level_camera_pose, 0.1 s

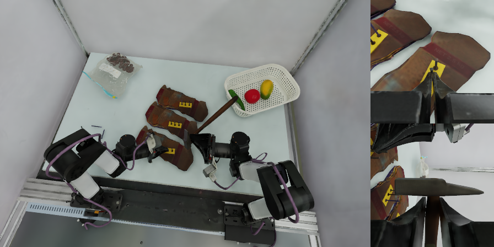R 46 792 341, -99 8 13, -8 -100 2, 20. L -67 903 338, 91 27 32, 33 0 -94, 1. Camera 955, 2 89 46, 100 -2 0
R511698335401508513492400502020 L483726335591527532533500406001

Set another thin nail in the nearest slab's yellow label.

R511698335401508513492400502000 L483726335591527532534500406030
